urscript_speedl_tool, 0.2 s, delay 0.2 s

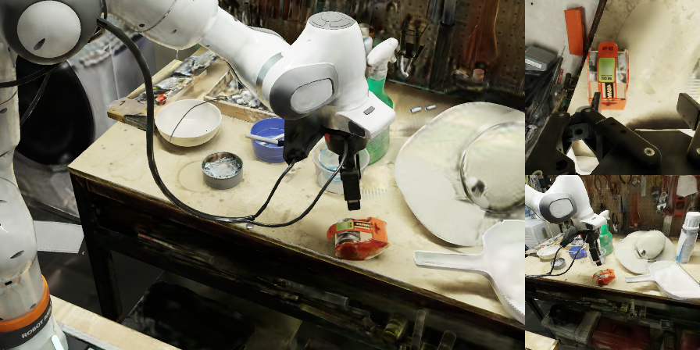R 163 836 950, 17 99 -2, 6 1 100, 85. Camera 939, 0 64 77, 100 0 0

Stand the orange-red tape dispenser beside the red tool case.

speedl(in_tool([-0.009, -0.021, 0.019, 0.00, 0.15, 0.02]), a=5)
rq_move(10)
